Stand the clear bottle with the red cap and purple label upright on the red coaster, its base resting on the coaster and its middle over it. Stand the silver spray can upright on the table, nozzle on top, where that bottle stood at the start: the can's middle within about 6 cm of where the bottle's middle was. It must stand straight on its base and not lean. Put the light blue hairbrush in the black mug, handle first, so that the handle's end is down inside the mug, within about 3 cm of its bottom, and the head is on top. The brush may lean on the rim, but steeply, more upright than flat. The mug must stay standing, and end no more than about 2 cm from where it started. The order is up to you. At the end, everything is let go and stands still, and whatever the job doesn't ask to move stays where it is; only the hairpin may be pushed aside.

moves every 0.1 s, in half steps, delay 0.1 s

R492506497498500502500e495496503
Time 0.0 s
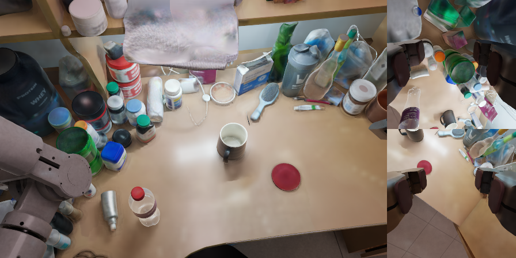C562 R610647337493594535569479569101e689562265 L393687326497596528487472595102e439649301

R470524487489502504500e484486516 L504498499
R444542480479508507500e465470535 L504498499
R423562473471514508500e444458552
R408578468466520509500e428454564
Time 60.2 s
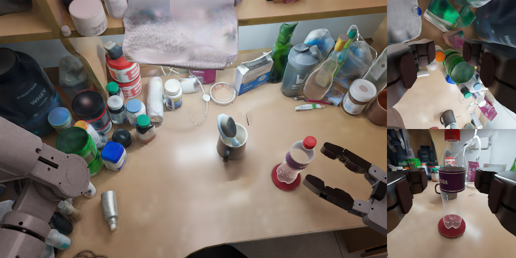C562 R586703329419507558558503581100e655647326 L393687326497596528487472595064e438649301

hold
L500500500500500500507
hold
hold
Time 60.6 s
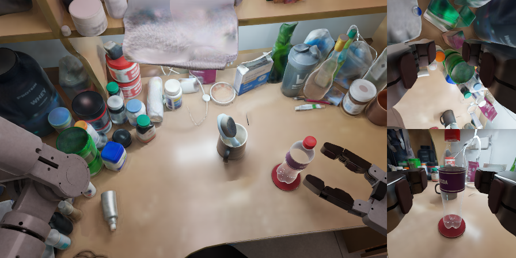C562 R586703329419507558558503581100e655647326 L393687326497596528487472595061e438649301

hold
hold
L500500500500500500505
hold
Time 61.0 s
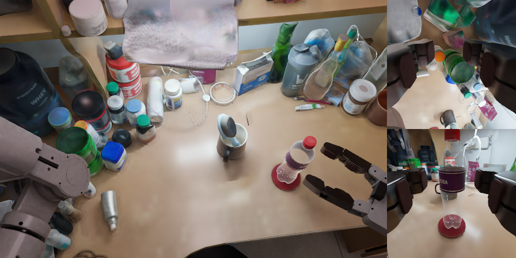C562 R586703329419507558558503581100e655647326 L393687326497596528487472595062e438649301

L500500500500500500506
hold
hold
hold
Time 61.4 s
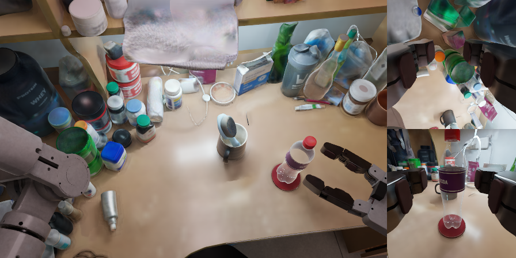C562 R586703329419507558558503581100e655647326 L393687326497596528487472595064e438649301

hold
L500500500500500500506
hold
L500500500500500500505
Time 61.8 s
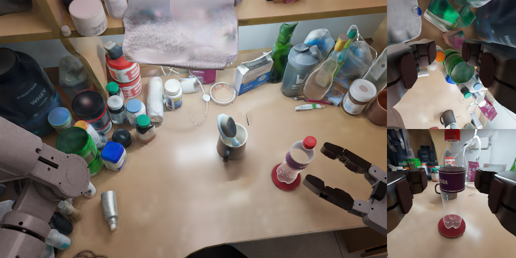C562 R586703329419507558558503581100e655647326 L393687326497596528487472595063e438649301

hold
hold
hold
hold
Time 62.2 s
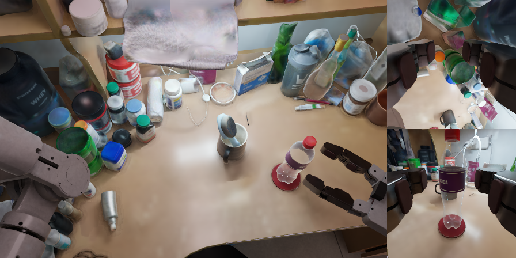C562 R586703329419507558558503581100e655647326 L393687326497596528487472595062e438649301

L500500500500500500506
hold
L500500500500500500505
hold
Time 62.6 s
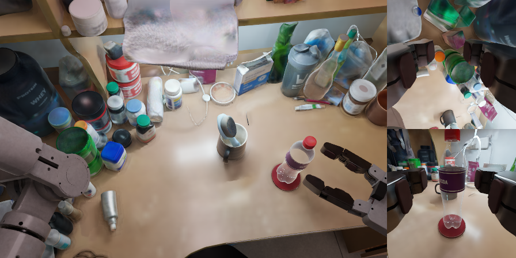C562 R586703329419507558558503581100e655647326 L393687326497596528487472595063e438649301

hold
hold
hold
L500500500500500500507
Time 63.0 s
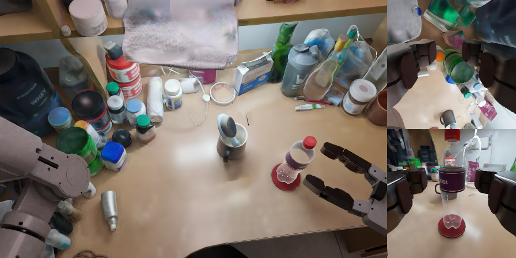C562 R586703329419507558558503581100e655647326 L393687326497596528487472595059e438649301

hold
hold
hold
hold
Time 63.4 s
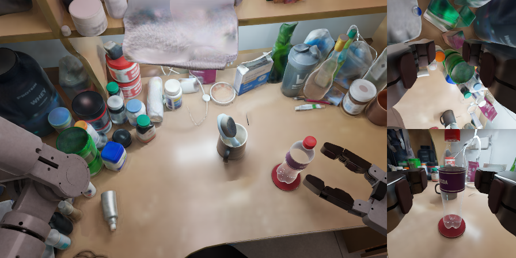C562 R586703329419507558558503581100e655647326 L393687326497596528487472595062e438649301

L500500500500500500505
hold
L498500500500500500507
hold
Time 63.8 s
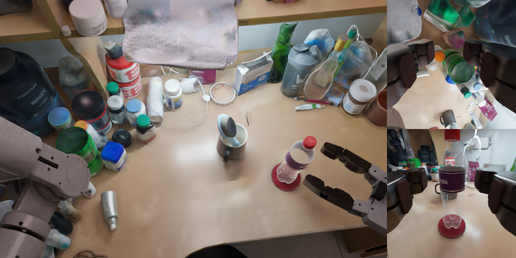C562 R586703329419507558558503581100e655647326 L393687326497596528487472595063e438649301

hold
hold
hold
L500500500500500500505
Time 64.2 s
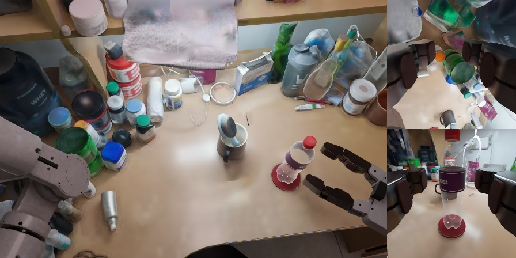C562 R586703329419507558558503581100e655647326 L393687326497596528487472595063e438649301

hold
L500500500500500500506
hold
hold
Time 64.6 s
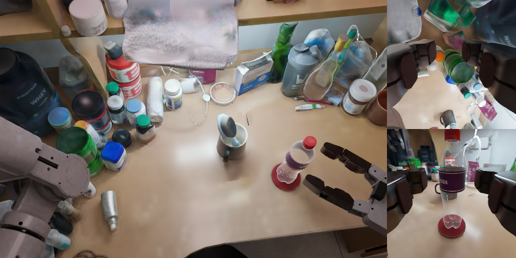C562 R586703329419507558558503581100e655647326 L393687326497596528487472595062e438649301

hold
hold
L500500500500500500505
hold
